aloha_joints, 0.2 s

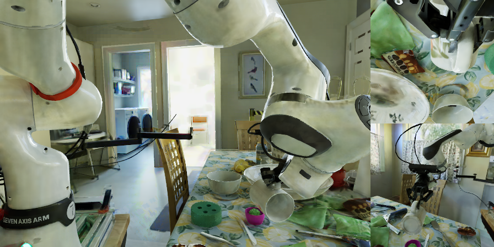R joints -62 45 59 -121 22 131 62, 544 113 155, -6 83 -56, -100 -6 2, 18. Camera 269 -479 375, 7 99 -9, 100 -7 -3
[-1.090, 0.788, 1.021, -2.112, 0.378, 2.295, 1.078, 0.22]

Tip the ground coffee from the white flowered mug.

[-1.026, 0.860, 0.926, -2.035, 0.320, 2.290, 1.024, 0.00]
